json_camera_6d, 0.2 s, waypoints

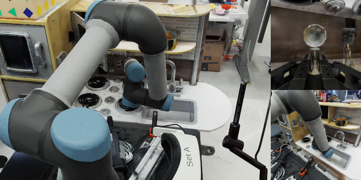R -38 -147 1364, -15 -27 95, -99 8 -13, 12. Camera 786, 0 -83 -56
{"arm": {"position": [-0.038, -0.147, 1.364], "rotation": [0.039, 0.960, 0.277, -0.989, 0.077, -0.129], "gripper": 0.012}}

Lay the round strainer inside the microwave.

{"arm": {"position": [-0.037, -0.148, 1.356], "rotation": [0.047, 0.961, 0.271, -0.988, 0.084, -0.126], "gripper": 0.000}}
